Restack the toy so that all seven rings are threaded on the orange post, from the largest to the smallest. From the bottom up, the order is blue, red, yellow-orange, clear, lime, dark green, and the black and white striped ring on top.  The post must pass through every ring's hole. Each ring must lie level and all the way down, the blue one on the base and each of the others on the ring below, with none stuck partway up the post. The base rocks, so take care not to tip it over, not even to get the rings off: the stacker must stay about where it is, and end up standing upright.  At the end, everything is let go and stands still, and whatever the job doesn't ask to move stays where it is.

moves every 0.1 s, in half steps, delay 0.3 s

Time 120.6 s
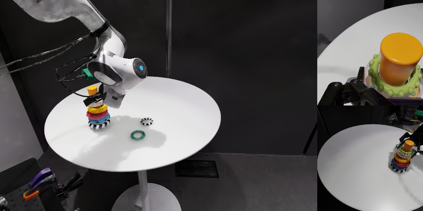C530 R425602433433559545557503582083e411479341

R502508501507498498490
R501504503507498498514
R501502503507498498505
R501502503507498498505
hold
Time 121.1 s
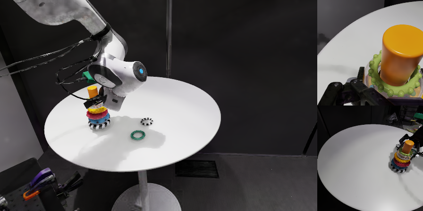C530 R424604433433559545557503582083e411480342

hold
hold
hold
hold
hold
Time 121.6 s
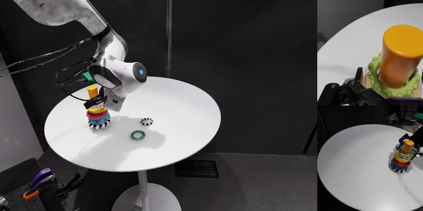C530 R424604433433558546556500583088e412480342

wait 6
R531470477
R563442455
R584446439
R591458431
R582478432
R550490450497496503500
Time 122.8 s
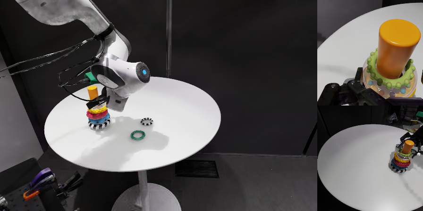C530 R432601430434558548557499582088e413480340

R545510459497494503500
R550526462496492501500
R563538461496492501500
R552532468497492503500
R556536467497492503500
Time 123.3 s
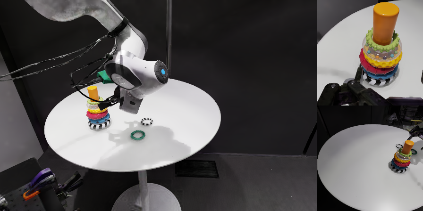C530 R445599421435558549560498580088e417480337

R561540467497492503500
R570544464497492503500
R553534470497492503500
R556538469497492503500
R560540468497490503500
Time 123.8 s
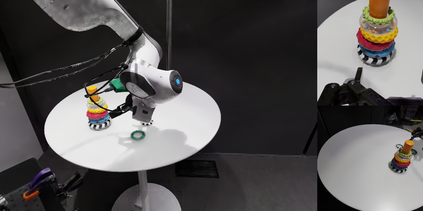C530 R457605416435558549560498580088e424485339

R565540466497490503500
R553534470497492503500
R548532473497492503500
R541528474496492501500
R536524477496490501500
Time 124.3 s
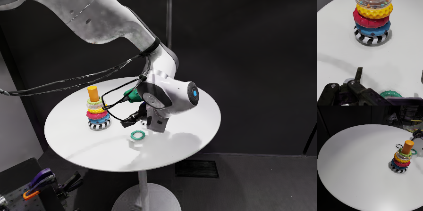C530 R469612411435557550560498580088e432492341

R531520479496490501500
R525516479497492503500
R520514480497492503500
R516512480497492503500
R515510482495492502500
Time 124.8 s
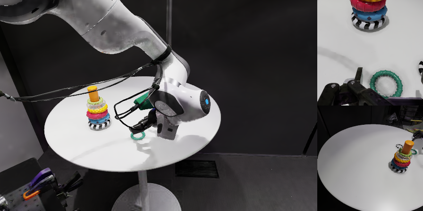C530 R476617408435558549559498580088e437498342

R515510482495492502500
R513510481495492502500
R509506482495492502500
R504504484495492502500
R500502487495492502500
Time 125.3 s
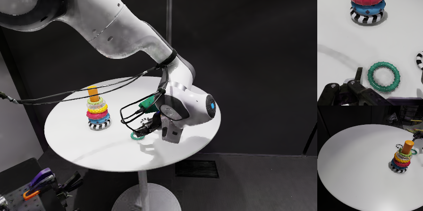C530 R479619407435557549559498580088e439500342

R498500487496492501500
R497500486496492501500
R498500489497494501500
R498500493
hold
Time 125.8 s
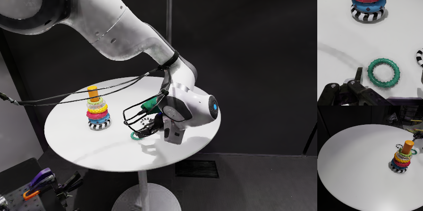C530 R480619406434558548558499582088e440502342

hold
hold
hold
hold
hold
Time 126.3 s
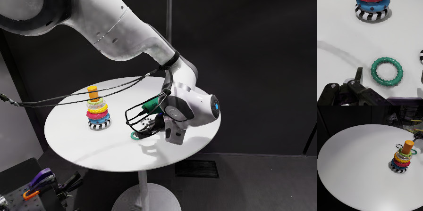C530 R480619405432557546556500583088e441503343

R484522515
R470544530
R464556536
R469556533
R478548526
R488534517503506497500
R494522511505508498500
R499512510505508498500
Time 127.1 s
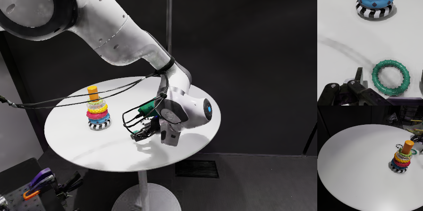C530 R474627408430558543554502584088e441505345

R499506510505508498500
R499502508505506498500
R501502509505506498500
R501502509505506498500
R501502509505506498500
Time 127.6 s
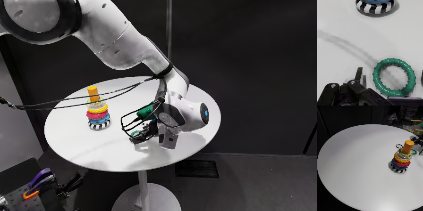C530 R473629409430558543554503584088e441507347

R499502508505506498463
R496500505503504499463
R497498501503504499466
R497498497500502500477
R496500494498502499487
R496500494498500499487
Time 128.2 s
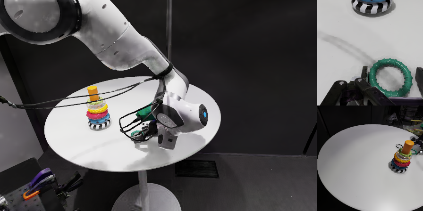C530 R474630411432557546556500583065e441507347

R496500494498500499487
R498500495
R498500495
R499500496
hold
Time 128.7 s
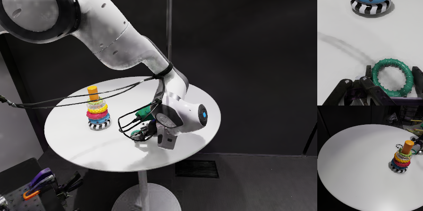C530 R473630410433557546557500582064e441506346

R498456499
R496412501
R480372508
R462344516
R441336521
R425340526
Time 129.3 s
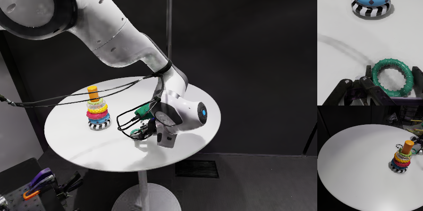C530 R473624411433558547557499582064e438501344

R417348525494500504490
R413354524494500504490
R415356523496500505490
R418356522
R408370526
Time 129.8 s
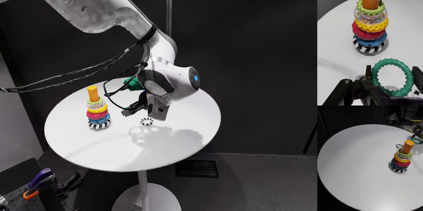C530 R463597417434558547556498582064e425486338

R397384533
R394426536494500504490
R397464538
R412492539
R438500531499506504490
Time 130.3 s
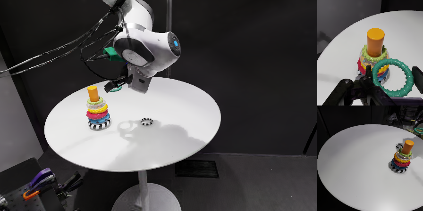C530 R447576423432558546555498583064e412476331

R451500529501506504490
R462496529501506504490
R466492530501506504490
R468490529501506504490
R473486529501506504490
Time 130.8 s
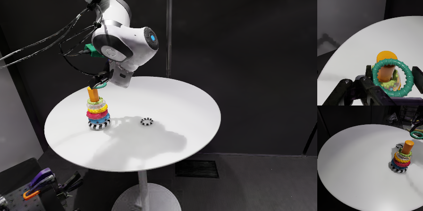C530 R433579427432559544554500584064e406473329

R478484526501506504490
R481484523502506505490
R483484524502506505490
R483484524501506504490
R483484524
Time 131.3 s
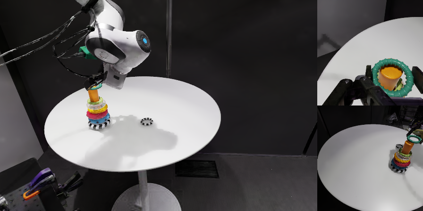C530 R428581429432559544555500584064e404473330

R486482522
R491478520501504503490
R496478518503504503490
R498476516502506505490
R500478517502506505490
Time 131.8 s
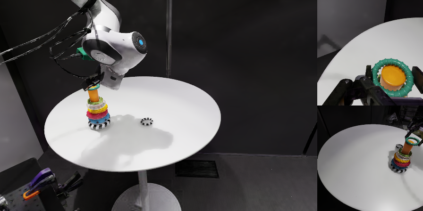C530 R425582431433559544555500584064e404473330

R500478517502506505490
R500480513
R501486509
R501490504
R501496503
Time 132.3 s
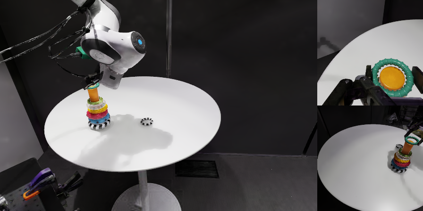C530 R425580432433558546556499583064e403473329

hold
hold
hold
R499506502
R497512503
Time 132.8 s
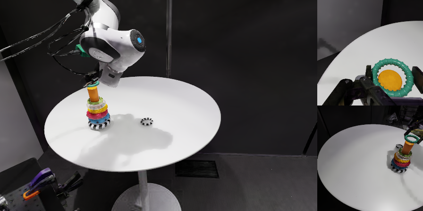C530 R425579432433558547557500582064e403472329

R497514503
R499514504
R499514502
R501512503
R501512503
R501510503
R501510503
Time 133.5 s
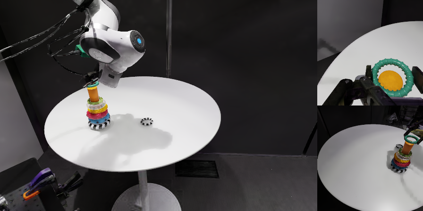C530 R425579433433557547557500582064e403473329

R501508503
R503504503
R503500503
R503498503
hold
hold
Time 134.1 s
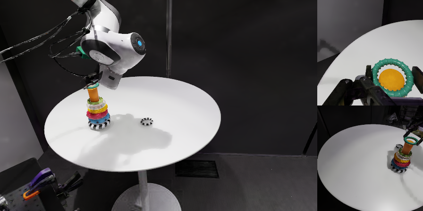C530 R425581433432557546557501582064e403473330

hold
hold
hold
R498510499
R498518499
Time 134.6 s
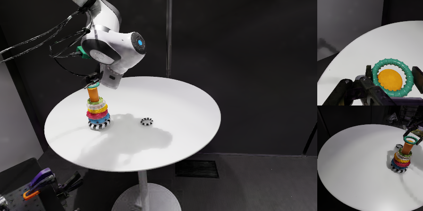C530 R425580433432557546557500582064e404473331

R498526499
R498532499
R500542500
R502548501
R501548503
R501544503
R501532503
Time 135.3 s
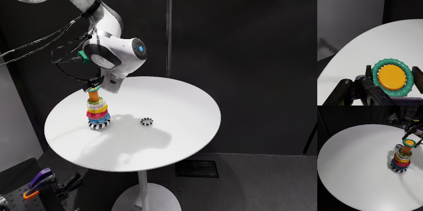C530 R425586433432557546556500583064e406474333

R501524503
R503520503
R503518503
R503520503
R504520501
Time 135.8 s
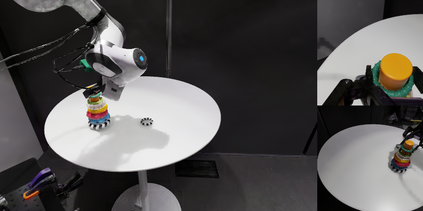C530 R425592433432556546556501583064e408476336

R502518501
R502514501
R503508503
R503504503499500497524
R503502503499500497524
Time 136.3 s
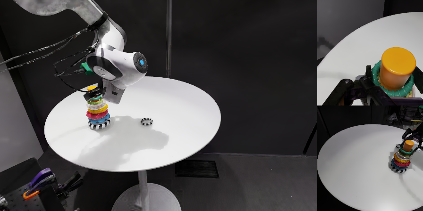C530 R425595432432557546556501583064e409477337

R501502503499500497524
R502504501499500497514
hold
hold
hold
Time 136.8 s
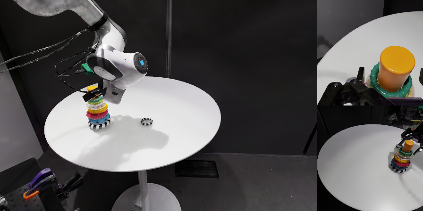C530 R425595433432557546556500583088e409477338

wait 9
R532472475
R564444453
R586446444
R593454442
R587472446
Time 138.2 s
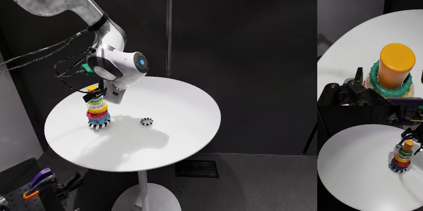C530 R428595431433559545555500583088e410477337

R579498469
R575520491
R576536508
R577548517501496504500
R581554523502494505500
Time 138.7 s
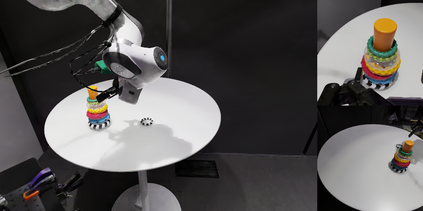C530 R446591422435559547558499581088e414479335

R583554523502494505500
R585552524503494503500
R587552525503494503500
R585550524505494504500
R585548524505494504500
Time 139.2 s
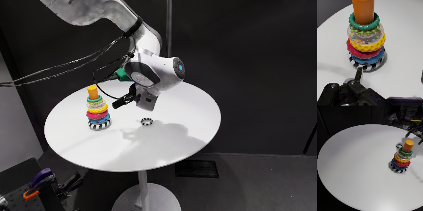C530 R460601425435560547559501581088e424488342

R586550522505494504500
R581546523503494503500
R562534518503494503500
R552528516503494503500
R543522516503494503500
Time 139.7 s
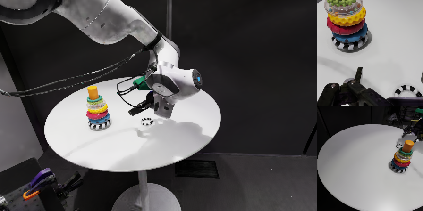C530 R475611429435559547559500581088e435500347

R540516514501494503500
R536514511501496504500
R531510509
R525508507
R521506507
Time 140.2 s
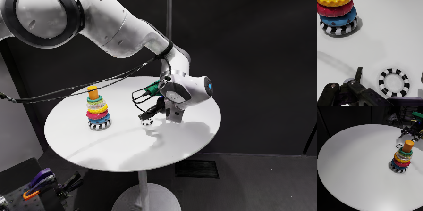C530 R483617431434559547557499582088e441510350

R517504506
R517502506
R515502505
R511498504
R506496502
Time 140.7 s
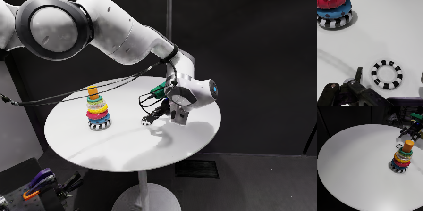C530 R487619432434559547557499582088e444515350

R501492503
R499492502
R499490502
R500490500
R500492500
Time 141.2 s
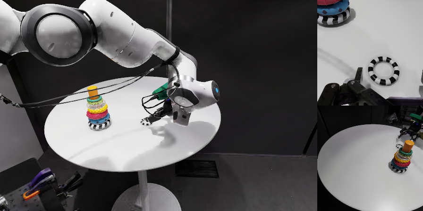C530 R489620433434559547557499582088e445518351

hold
hold
hold
hold
hold
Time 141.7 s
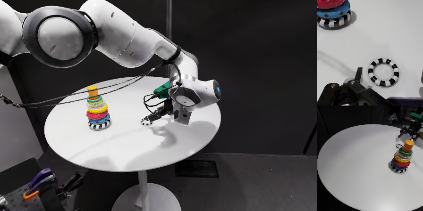C530 R489619433432558546557500582088e445518351

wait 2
R481522510
R463544521
R455556524
R460558522
R471550515
R482536508502502494500
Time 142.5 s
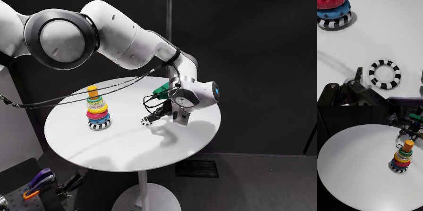C530 R485622434431557545556502583088e445520351

R490524503504502495500
R495514502506502494500
R497508503506502494500
R497506503506502494500
R497506503506502496500
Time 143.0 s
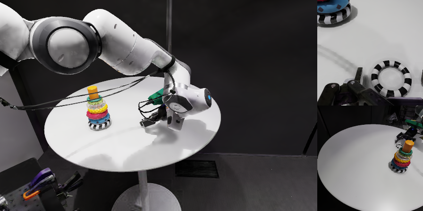C530 R481629435431557544555504583088e445522353

R497506503506502496500
R494504504506502496500
R494500504503502497463
R495496502501502498463
R496494499499502497466
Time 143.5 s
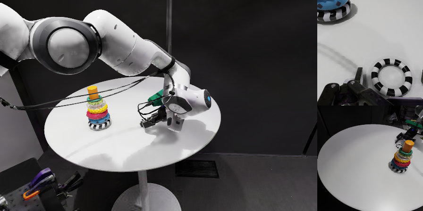C530 R482630436432557545556501583088e445522354

R497498497498500499477
R499502496498500499487
R501502496500500500490
R501502496500500500490
R503502497500500500490
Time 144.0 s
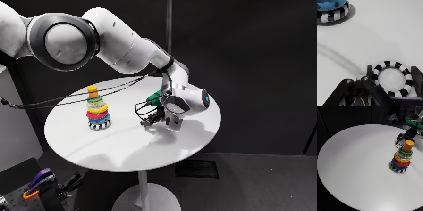C530 R481629436432557546556500583061e444520353

R503502497
R503502497
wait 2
R498456499
R494412498
R471372498
R448344498
R421338495
R405342492494500504490
R395350486494500504490
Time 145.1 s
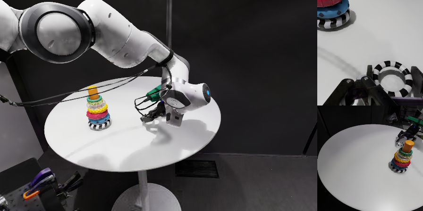C530 R481618436433558547556497583061e440512352

R394356481494500504490
R397360478494502504490
R399362479492502504490
R391376478493502502490
R380388478493502502490
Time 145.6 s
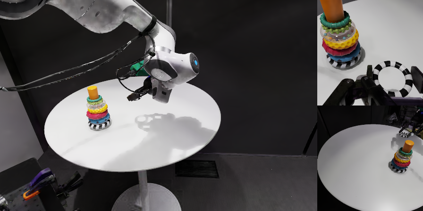C530 R465592437433557547556497583061e427492345

R378430480494502500490
R383468482494502500490
R395494486494504500490
R422502491493504502490
R437504497496504501490
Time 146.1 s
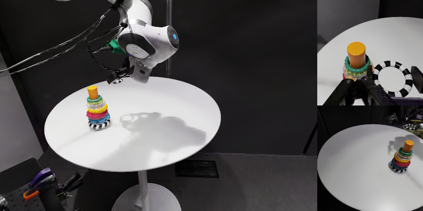C530 R446575434432557546555498584061e413479336

R449500501
R454498505
R459494507
R465492509
R471490509
